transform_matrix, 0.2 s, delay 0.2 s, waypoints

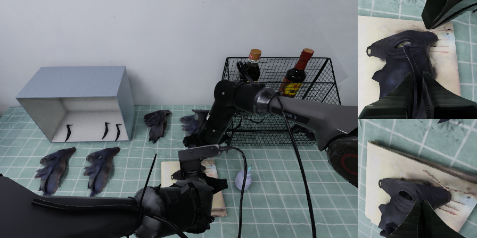R 333 -30 77, -18 27 -95, 32 -89 -32, 0. L 252 -14 80, 53 -12 -84, 5 -98 17, 8. Camera 26 38 561, 69 -2 -72, -2 -100 1
right matrix: 0.932 0.316 -0.178 0.333 0.355 -0.894 0.274 -0.030 -0.072 -0.319 -0.945 0.077; gripper: 0.000
left matrix: 0.844 0.055 0.533 0.252 0.137 -0.984 -0.116 -0.014 0.518 0.171 -0.838 0.080; gripper: 0.008

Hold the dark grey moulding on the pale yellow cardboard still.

right matrix: 0.927 0.320 -0.194 0.331 0.365 -0.888 0.278 -0.027 -0.083 -0.329 -0.941 0.080
left matrix: 0.847 0.055 0.529 0.252 0.139 -0.983 -0.121 -0.016 0.514 0.177 -0.840 0.081; gripper: 0.003
